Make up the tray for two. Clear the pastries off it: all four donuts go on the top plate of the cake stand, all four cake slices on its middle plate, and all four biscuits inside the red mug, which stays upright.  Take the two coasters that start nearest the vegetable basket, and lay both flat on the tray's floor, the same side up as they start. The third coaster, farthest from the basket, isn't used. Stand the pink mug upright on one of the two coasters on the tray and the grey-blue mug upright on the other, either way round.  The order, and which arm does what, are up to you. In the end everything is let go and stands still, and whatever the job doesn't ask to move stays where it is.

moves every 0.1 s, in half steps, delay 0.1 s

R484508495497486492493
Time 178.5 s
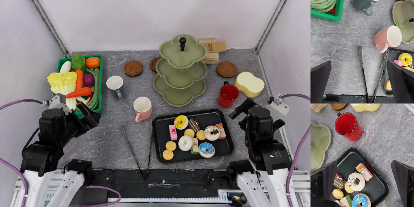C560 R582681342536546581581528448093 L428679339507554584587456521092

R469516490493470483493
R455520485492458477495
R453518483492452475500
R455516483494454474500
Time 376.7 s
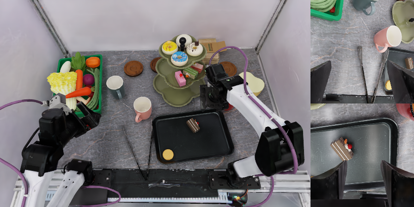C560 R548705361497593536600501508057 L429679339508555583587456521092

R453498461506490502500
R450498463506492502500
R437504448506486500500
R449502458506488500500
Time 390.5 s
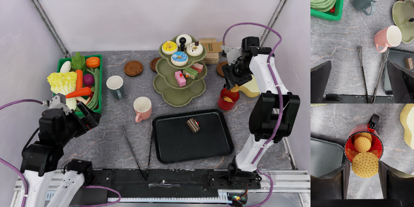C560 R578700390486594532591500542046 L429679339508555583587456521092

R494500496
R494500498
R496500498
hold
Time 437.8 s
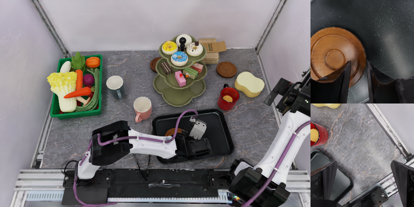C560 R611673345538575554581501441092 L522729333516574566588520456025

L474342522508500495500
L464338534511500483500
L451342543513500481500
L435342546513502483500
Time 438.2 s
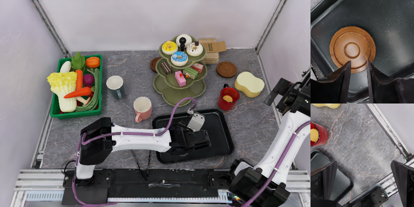C560 R611673345538575554581501441092 L518712335516574565589518457025

L443370538513502487500
L446374553513504487500
L448384565513506487500
L446396583515506485506
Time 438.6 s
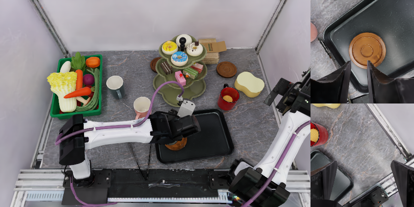C560 R611673345538575554581501441092 L510698341520573566590514458025

L450396591517504481506
L466400590520504477505
L490416565519506479500
L493426570519506479500
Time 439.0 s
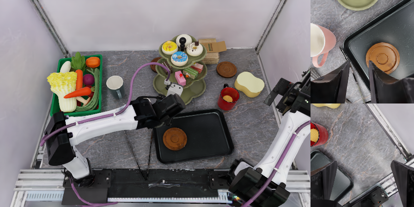C560 R611673345538575554581501441092 L501691354522571567591510460031

L491430576519504479500
L486426595522502475500
L489424579522500477500
L493424580524502478500
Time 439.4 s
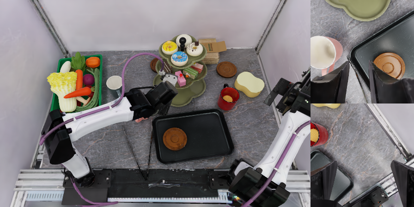C560 R611673345538575554581501441092 L498691364523571567592507461031

L495426580524502478500
L490426596524502478500
L490428584523500480500
L492432586523500482500
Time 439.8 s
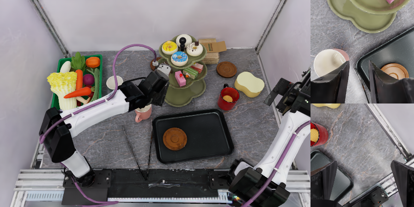C560 R611673345538575554581501441092 L494689374525569568593502463031

L500432588523502482500
L497432604525500482500
L498424592525498484500
L498416594529498482500
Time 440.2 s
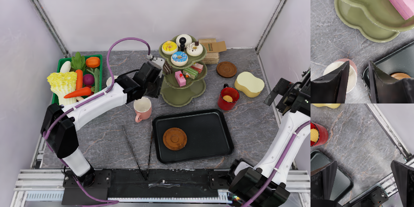C560 R611673345538575554581501441092 L490692384525569568594500465031

L502412596529500480500
L494412612529500480500
L493416598529498484500
L494420596529498484500
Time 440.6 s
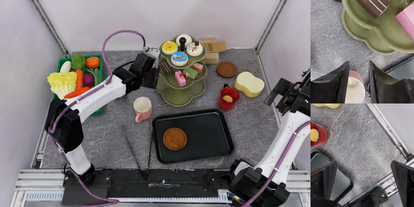C560 R611673345538575554581501441092 L487691395526567569595496468031

L498420594529500484500
L497418610531498482500
L495418598531498484500
L493426600531498486500
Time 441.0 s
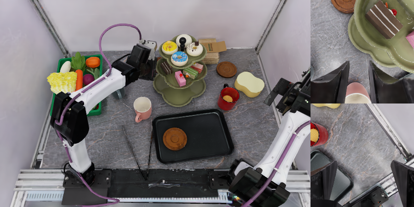C560 R611673345538575554581501441092 L485692406527565571595492471031

L497428598531498486500
L500430614533498484500
L496428596533498488500
L496436596531498490500
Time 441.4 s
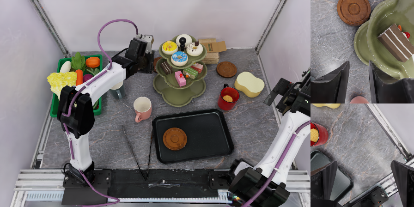C560 R611673345538575554581501441092 L483695417528564572596489473031

L502438596531500492500
L504440613533500490500
L502440592531500492500
L498450588528498494500
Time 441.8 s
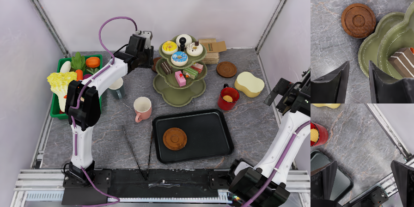C560 R611673345538575554581501441092 L483700427528563572596487474031

L502452590530498494500
L509452605533498492500
L504448588530500494500
L500456586528498494500
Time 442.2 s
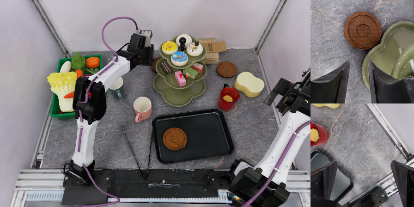C560 R611673345538575554581501441092 L483707436528563573596486475031

L500454590530498494500
L505452601532498494500
L502446586530498494500
L501452576528498496500
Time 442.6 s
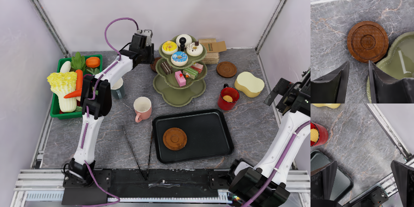C560 R611673345538575554581501441092 L484714445528561574596485476031

L499446568528498496500
L501438568530500496500
L500438560528500496500
L499442550526500498500
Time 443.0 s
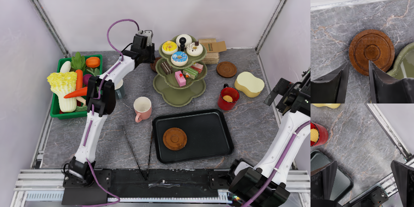C560 R611673345538575554581501441092 L484718450528560575596485476031

L497438544526500498500
L499434540526500498500
L499430538528500498500
L499430540528500498500
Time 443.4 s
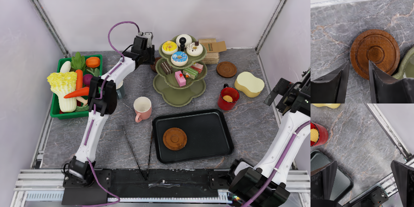C560 R611673345538575554581501441092 L484722451528562574596484477031

L499434540530500498500
L497440538528500498500
L498442536526500500500
L496440534524500500500
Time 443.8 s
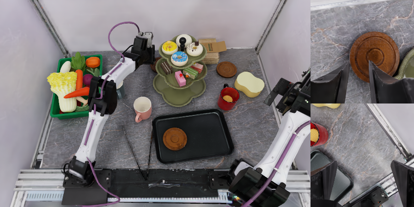C560 R611673345538575554581501441092 L484722452529560575596484476031

L496436534524498500500
L496434534526498500500
L496430534526498500500
L496430534526498500500
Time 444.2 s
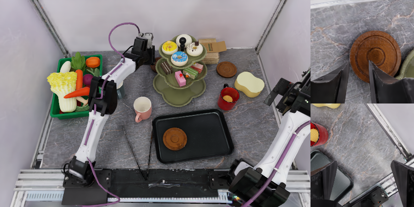C560 R611673345538575554581501441092 L484723452529560575596484476031

L496434530522498499500
L496440526520498499500
L495446520516498499500
L497452514512498499500
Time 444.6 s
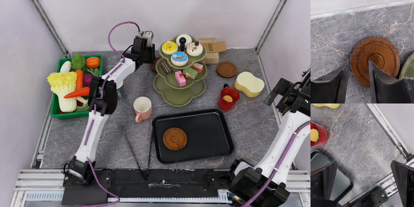C560 R611673345538575554581501441092 L484720455529555579596486474031

L499460508508498499500
L502464504
L502466502
L502468502
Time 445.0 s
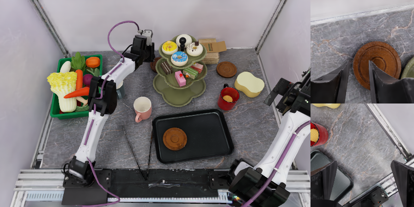C560 R611673345538575554581501441092 L484718456528553580596487475031

L502478498
L502494498
L502510496
L502520496
